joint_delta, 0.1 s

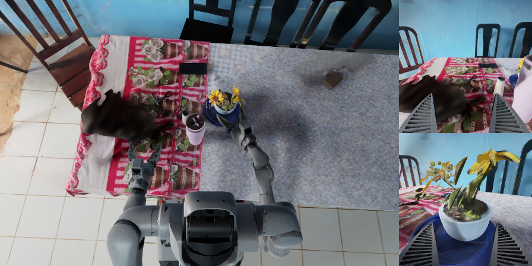R joints -72 -9 0 -107 3 -10 21, 568 -143 55, 89 37 -27, 38 -93 0, 119. L joints 128 -4 -8 -163 -4 18 -7, 340 256 199, 93 -1 -38, -1 -100 -1, 119. Camera -34 36 1328, 35 -2 -94, -1 -100 1

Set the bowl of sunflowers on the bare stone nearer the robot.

R544508486538493496493500 L500500500500500500500499
